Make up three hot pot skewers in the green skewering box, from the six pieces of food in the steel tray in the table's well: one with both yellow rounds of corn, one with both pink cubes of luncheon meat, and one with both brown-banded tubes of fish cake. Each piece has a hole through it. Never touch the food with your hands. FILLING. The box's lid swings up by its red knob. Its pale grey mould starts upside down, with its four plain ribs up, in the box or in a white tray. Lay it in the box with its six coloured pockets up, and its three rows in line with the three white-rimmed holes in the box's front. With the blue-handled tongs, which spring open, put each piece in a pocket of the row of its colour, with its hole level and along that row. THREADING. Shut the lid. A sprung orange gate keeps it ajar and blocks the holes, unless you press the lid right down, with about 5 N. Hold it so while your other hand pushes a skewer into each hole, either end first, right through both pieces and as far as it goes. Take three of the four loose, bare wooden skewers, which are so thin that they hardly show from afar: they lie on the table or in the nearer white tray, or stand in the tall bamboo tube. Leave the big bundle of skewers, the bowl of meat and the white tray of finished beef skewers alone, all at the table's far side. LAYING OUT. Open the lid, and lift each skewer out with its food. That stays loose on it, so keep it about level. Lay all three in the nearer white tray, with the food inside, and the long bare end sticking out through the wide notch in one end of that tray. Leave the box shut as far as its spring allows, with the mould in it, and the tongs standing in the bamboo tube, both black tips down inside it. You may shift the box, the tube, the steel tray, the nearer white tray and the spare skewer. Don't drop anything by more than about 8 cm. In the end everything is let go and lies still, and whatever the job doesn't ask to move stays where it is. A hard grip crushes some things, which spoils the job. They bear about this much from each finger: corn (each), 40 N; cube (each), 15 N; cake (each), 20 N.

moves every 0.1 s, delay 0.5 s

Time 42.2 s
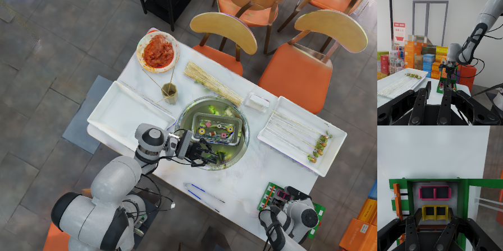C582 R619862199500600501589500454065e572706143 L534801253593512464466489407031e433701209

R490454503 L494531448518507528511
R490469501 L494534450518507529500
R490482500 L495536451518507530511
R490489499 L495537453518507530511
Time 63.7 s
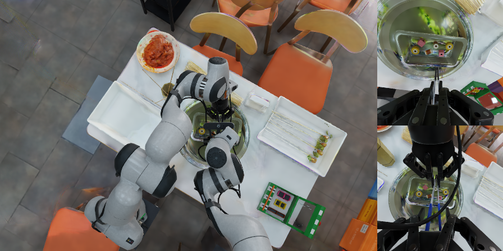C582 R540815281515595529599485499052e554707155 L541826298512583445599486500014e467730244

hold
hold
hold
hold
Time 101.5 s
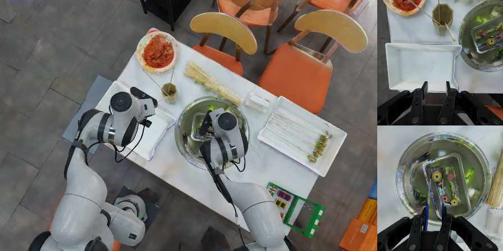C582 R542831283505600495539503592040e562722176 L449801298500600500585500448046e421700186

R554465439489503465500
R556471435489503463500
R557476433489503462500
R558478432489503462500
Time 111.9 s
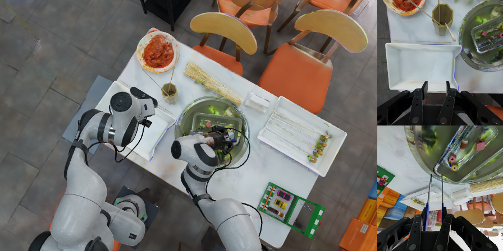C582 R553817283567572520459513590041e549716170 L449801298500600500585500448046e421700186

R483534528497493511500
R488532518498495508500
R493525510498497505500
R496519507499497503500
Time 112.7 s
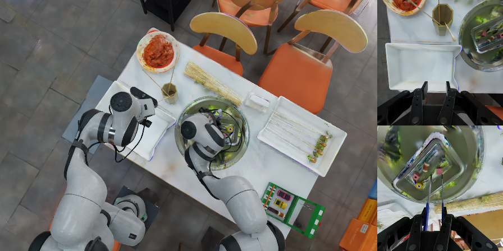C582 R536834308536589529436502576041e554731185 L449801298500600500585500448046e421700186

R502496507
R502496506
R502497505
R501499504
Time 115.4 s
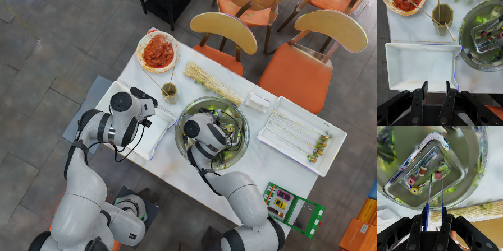C582 R536842309532590528433501574041e556735188 L449801298500600500585500448046e421700186

R501501501503503499500
R501500501502503499500
R501500500502503499500
R501500500502503499500
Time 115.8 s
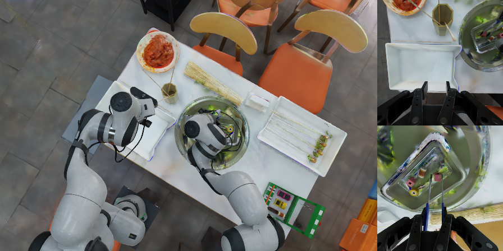C582 R536845309532591528432501574041e556737189 L449801298500600500585500448046e421700186

hold
hold
hold
R500497499
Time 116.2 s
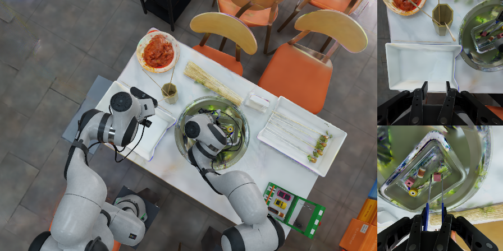C582 R536845309532590529432501574041e556737189 L449801298500600500585500448046e421700186

R501497499
R502497499500500500494
R502497499500500500494
R501498499500500500494
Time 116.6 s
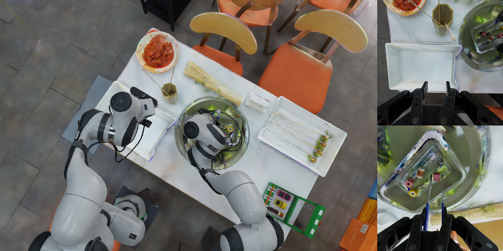C582 R536846310533590529434500575041e555737189 L449801298500600500585500448046e421700186

hold
hold
R500501498
R500501498
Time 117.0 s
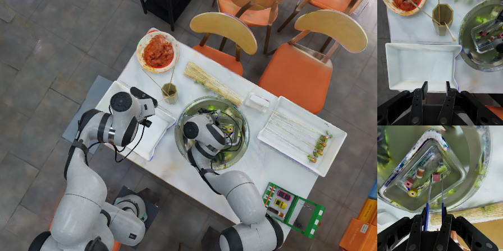C582 R536846310533590529434500575038e555737189 L449801298500600500585500448046e421700186

R500501498
R500501498
R500501498
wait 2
R500492499
R500484499
R500472499
R500464498
R500464495
R499467494497499501500
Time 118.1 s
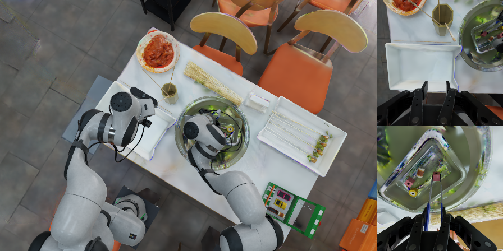C582 R536845310533589529434500575036e555736189 L449801298500600500585500448046e421700186

R499480493496499501500
R499491493496499501500
R499500493496499501500
R499504494496498501500
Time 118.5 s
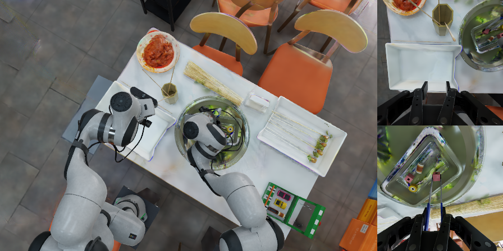C582 R536836311534588532435498576036e555733187 L449801298500600500585500448046e421700186

R499503495496499501500
R499502496496499501500
R499500498497499501500
hold
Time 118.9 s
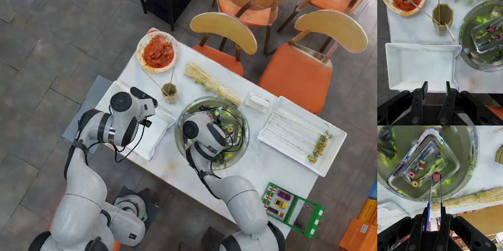C582 R536831311534588532435498576036e554730185 L449801298500600500585500448046e421700186

hold
hold
R499500502
R499501502
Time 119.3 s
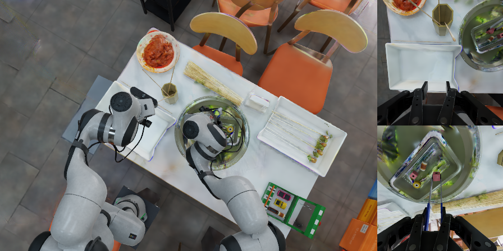C582 R536831309534589530435499576036e555730184 L449801298500600500585500448046e421700186

R499501502
R499501502
R499501502
R499502502
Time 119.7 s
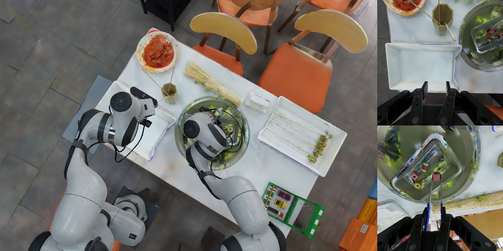C582 R536831309533590529434500575036e555730184 L449801298500600500585500448046e421700186

R499502502
R499502501
R499502501
hold
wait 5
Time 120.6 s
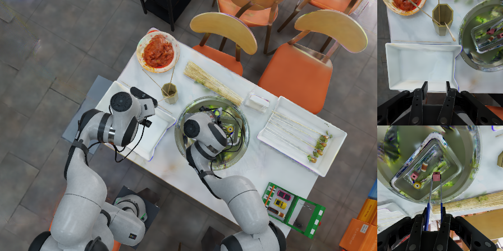C582 R536831309533590529434500575036e555731185 L449801298500600500585500448046e421700186

hold
R507496494500502500500
R513493488500504500500
R525485475500508500500
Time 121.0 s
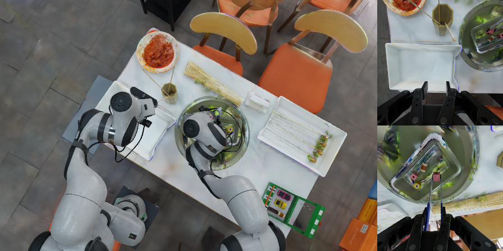C582 R536832309533590529434500575036e555731185 L449801298500600500585500448046e421700186

R536478462501512500500
R547471448501516499500
R553468437501518499500
R556469430501519498500
R557471427502520498500
R557475425502521498500
R557479426502521498500
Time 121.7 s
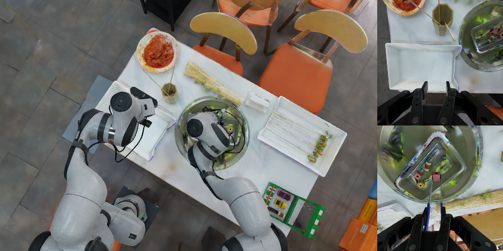C582 R541829306534590526439500579036e556728182 L449801298500600500585500448046e421700186

R557482427502521498500
R557484428503521498500
R557486429503521498500
R556487429503521498500
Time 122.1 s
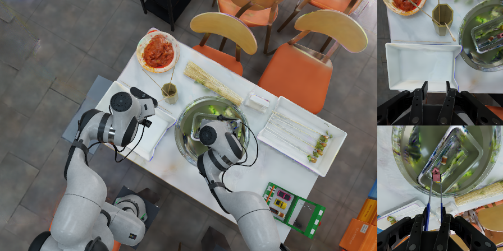C582 R556821292538591519453501588036e558717170 L449801298500600500585500448046e421700186

R555487430504521498500
R555487431504521498500
R554487431504521498500
R554487432505521498500
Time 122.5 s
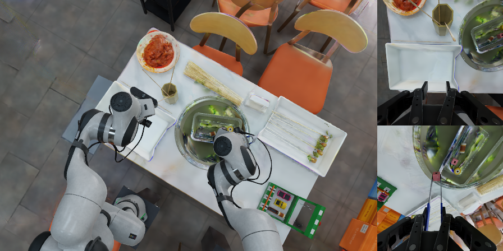C582 R572816274542590511470503595036e557708157 L449801298500600500585500448046e421700186

R554488432505521498500
R553488432505521498500
R553491433505521498500
R552494433504521498500
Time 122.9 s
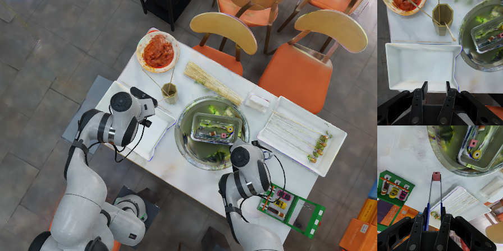C582 R588813257544590502488504599036e554703146 L449801298500600500585500448046e421700186

R551499433504522498500
R550502434504522498500
R547505437504521498500
R545507440504520498500
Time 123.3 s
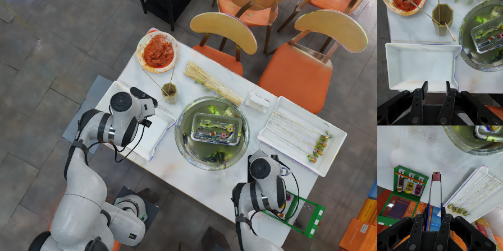C582 R605810239544590493507504600036e552701137 L449801298500600500585500448046e421700186

R538511449504517497500
R531514457504514497500
R521519469504510496500
R514523478503507496500
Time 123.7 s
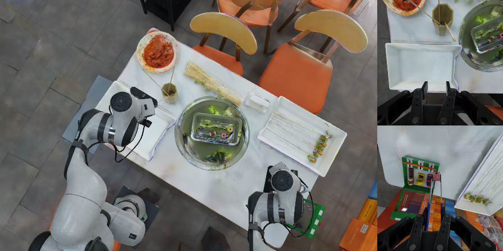C582 R621810222542589485526504596036e551700131 L449801298500600500585500448046e421700186

R508524486503505496500
R505524492502503496500
R505518494502502497500
R505511495502502497500
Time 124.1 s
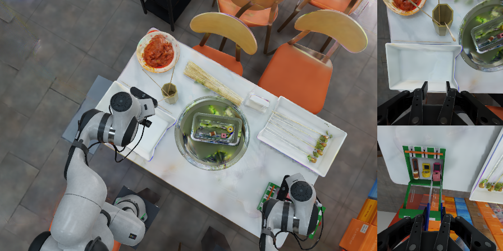C582 R632814208539590479541504591036e552699130 L449801298500600500585500448046e421700186

R506506495502502497500
R507502495503502496500
R507501495503502496500
R507501495503502496500
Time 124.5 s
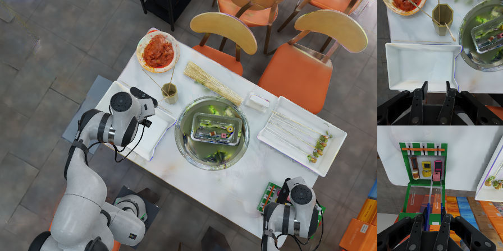C582 R634819205539590478544503590036e553700131 L449801298500600500585500448046e421700186

R504502494502502497500
R502501494
R500500496
R499498498
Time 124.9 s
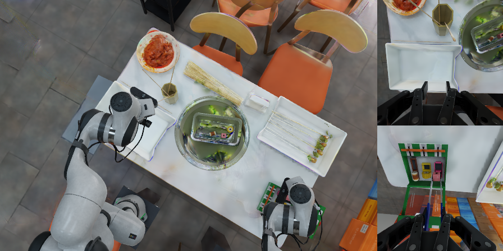C582 R634821206539590479544502590036e554700132 L449801298500600500585500448046e421700186

R499497499
R499496499
R499496499
R499497499
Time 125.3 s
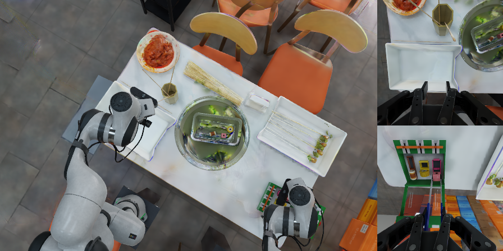C582 R635822204540589479545500589036e555700132 L449801298500600500585500448046e421700186

hold
hold
hold
hold
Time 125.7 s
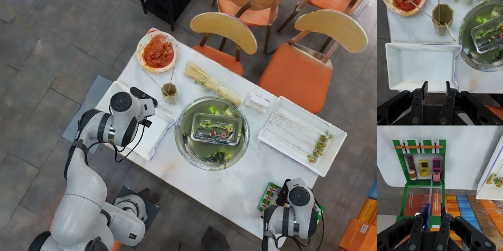C582 R635822204541589480546499589036e554700131 L449801298500600500585500448046e421700186

hold
R501505500500500501500
R503510499501500502500
R503510499
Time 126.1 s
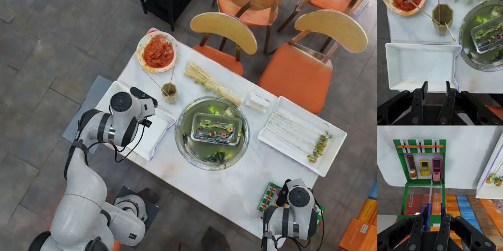C582 R635821204541589480546499589036e554700131 L449801298500600500585500448046e421700186

R504512499
R504513500501499502500
R504515501
R504513502
R505514502
R505515503
R505516504
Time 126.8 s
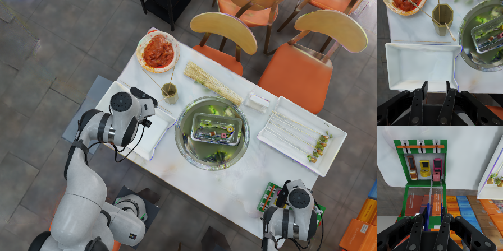C582 R635823203540589481546499589036e554700130 L449801298500600500585500448046e421700186

R505515504
R505512504
R505510503
R505508503
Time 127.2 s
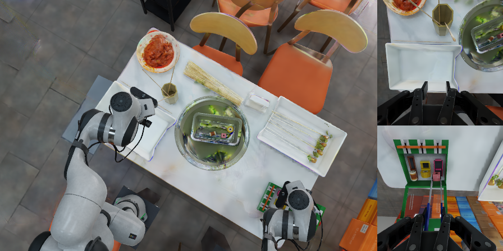C582 R635825202540590481545499589036e554700131 L449801298500600500585500448046e421700186

R505507504
R505507504
R504507503
R504505503
